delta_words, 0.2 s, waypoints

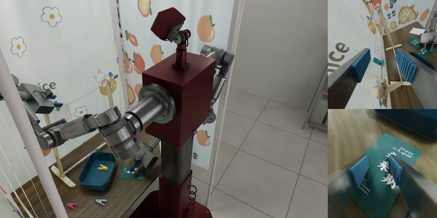R -174 1123 960, -57 72 -38, -55 0 83, 36. L -513 649 986, 31 59 75, 68 41 -61, 46. Camera 1142, 0 58 82, 100 0 0

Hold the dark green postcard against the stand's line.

R right 6 down 1 near 6 ccw 2 open 1 L right 0 open 1
